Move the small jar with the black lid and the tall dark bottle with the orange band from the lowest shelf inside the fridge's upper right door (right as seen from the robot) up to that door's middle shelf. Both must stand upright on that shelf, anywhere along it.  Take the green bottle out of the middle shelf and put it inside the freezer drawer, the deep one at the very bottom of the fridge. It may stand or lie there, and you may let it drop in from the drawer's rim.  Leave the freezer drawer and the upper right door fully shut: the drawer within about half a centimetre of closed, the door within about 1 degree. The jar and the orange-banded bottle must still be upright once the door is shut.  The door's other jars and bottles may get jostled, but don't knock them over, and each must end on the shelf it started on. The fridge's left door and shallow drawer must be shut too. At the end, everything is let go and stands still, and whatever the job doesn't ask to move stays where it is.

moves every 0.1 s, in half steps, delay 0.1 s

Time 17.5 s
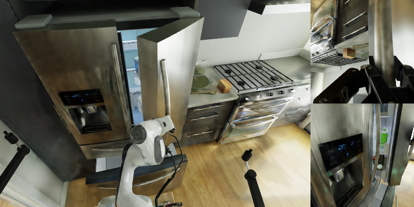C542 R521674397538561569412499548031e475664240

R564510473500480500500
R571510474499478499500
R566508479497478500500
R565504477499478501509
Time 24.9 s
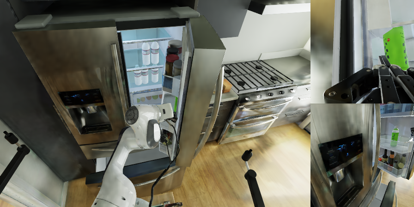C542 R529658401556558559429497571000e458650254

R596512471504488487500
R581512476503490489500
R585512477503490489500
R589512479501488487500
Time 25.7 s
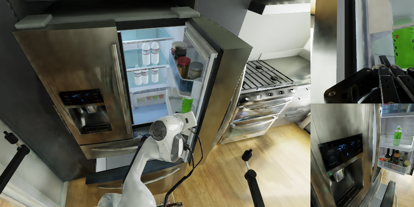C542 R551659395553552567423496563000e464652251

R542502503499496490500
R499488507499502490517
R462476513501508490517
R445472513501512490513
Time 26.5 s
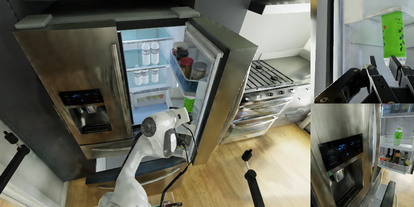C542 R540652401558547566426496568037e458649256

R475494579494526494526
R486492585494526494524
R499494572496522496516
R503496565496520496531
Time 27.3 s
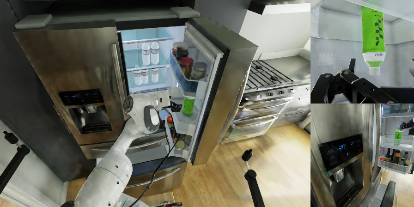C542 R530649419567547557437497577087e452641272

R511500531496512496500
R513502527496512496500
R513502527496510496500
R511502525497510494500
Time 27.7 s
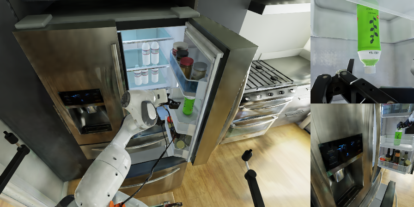C542 R529648422569548555439497579087e452639275

R511504525497510494500
R514504520497510494500
R516506516496508496500
R518506510496506496500
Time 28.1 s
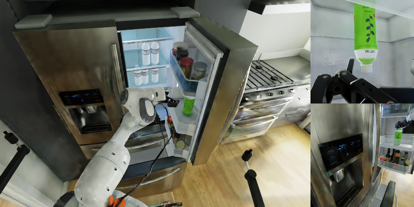C542 R528648424570547554440497580087e452638278

R520506508496506496500
R518508507496506496500
R518508507496506496500
R516508507497504494500
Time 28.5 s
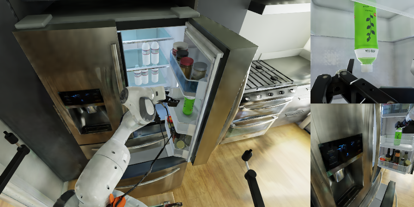C542 R529648425571547552442498581087e452638279

R509506506
R504502504
hold
hold
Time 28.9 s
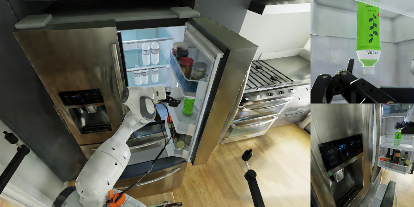C542 R530649425573547551443500582087e451637281

hold
hold
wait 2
R520512511503506497500
R542524523504512496500
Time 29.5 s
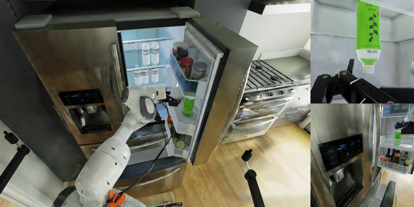C542 R532649425574545550444500583087e451637283

R561536535504516493500
R571544548506516491500
R574542554507516493500
R574540556507514493500
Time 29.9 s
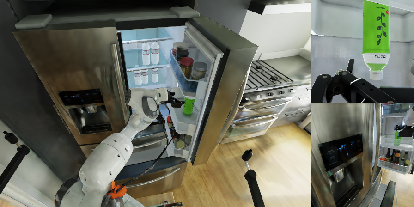C542 R540654429580541544452501588087e452636289

R571532554504512496500
R568528551506508497500
R565524548
R562522545
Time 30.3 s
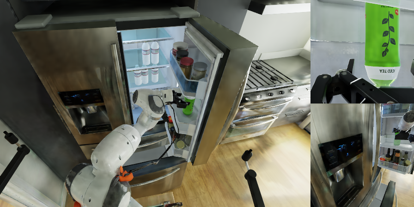C542 R551660434584538539457500591087e456634299

R557520542
R552518538500500500500
R541514532
R533512530
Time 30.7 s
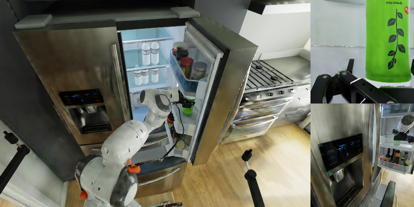C542 R559663438584538538459500591087e460633305

R520506523
R510502518
R504498513
R501498510
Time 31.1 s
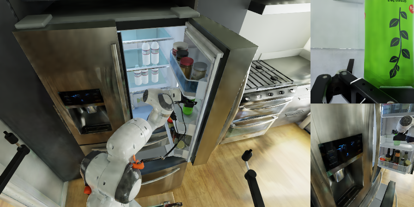C542 R561664440584538537459500591087e463633308

R500498508501496501460
R500500508501496501460
R500500506501496501460
R501502504500498500460
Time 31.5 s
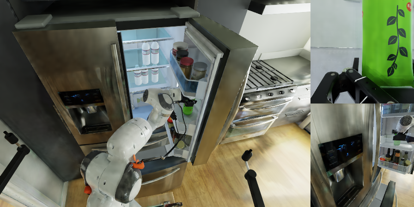C542 R561664441584538539458500591065e463633308

R501502501500498500460
R501504501500500500460
R484490496501498490460
R469478492503498480460
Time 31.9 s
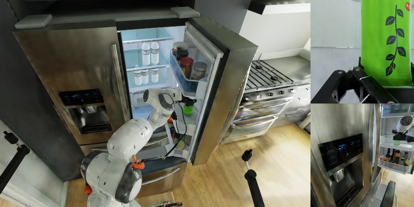C542 R561663441584537539457500591060e463633308

R453464485506498475460
R439452476507498470490
R431442468508500466490
R428430459508502463490
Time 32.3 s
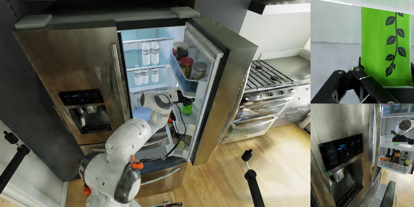C542 R556662443586527543454504589060e461633307

R426418449511504460490
R426408444511504458490
R426404441511504458490
R425402439511504455490
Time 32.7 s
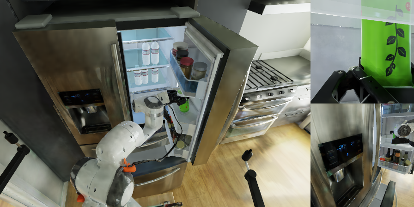C542 R546655441588511546453509588060e455634302

R423398438511504458490
R419394437510504459490
R415388435508504463490
R412384432507504465490
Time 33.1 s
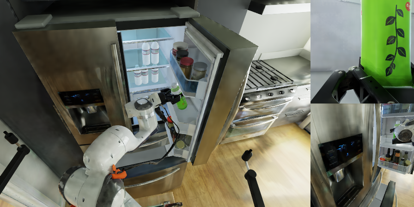C542 R537645438588496548453514587060e448635295

R408392431506504475490
R405404428501504484490
R409416427499504490490
R428434434497506494490
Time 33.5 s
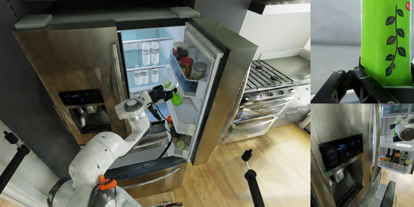C542 R524634433586490551451516586060e443638287

R439452437497506500490
R449466441497508506490
R453472445496508507490
R457474449497508506490
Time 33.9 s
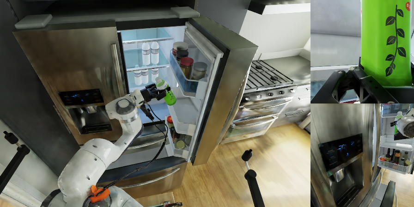C542 R516631430585494552450516585060e440640281

R464474451496508504490
R472474452497508503490
R476476453497508503490
R479476453497508503490
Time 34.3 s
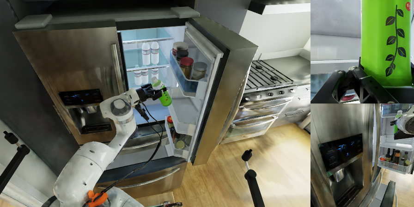C542 R511631428585498552449515584060e440641278

R480476455497508503490
R480476455497508503490
R486476458499508501490
R491478460499508499490
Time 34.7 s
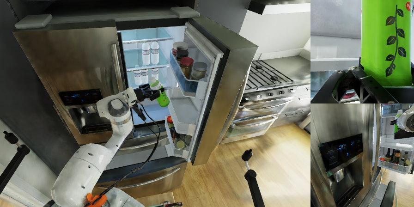C542 R508630426585501552448515584060e440642276

R496478462500506497490
R498480465499508499490
R498480465500508497490
R498478465500506497490
